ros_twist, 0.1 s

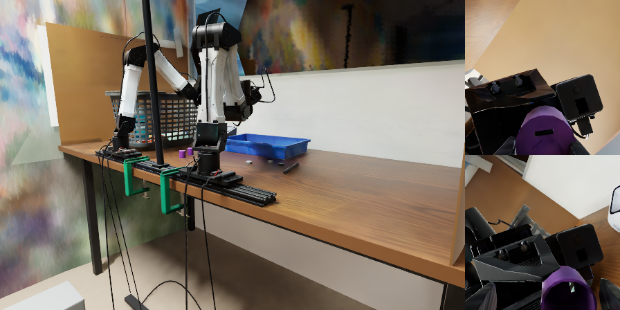R 346 -44 231, 60 79 12, 50 -26 -82, 54. L 353 -15 225, 5 -99 -13, 60 -8 79, 25. Camera -519 -792 242, 74 64 -20, 66 -75 0

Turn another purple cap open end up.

right_twist: {linear: {x: 0.003, y: 0.001, z: 0.000}, angular: {x: 0.00, y: 0.00, z: 0.00}}
right_gripper: {position: 0.054}
left_twist: {linear: {x: 0.000, y: 0.000, z: 0.000}, angular: {x: 0.00, y: 0.00, z: 0.00}}
left_gripper: {position: 0.019}
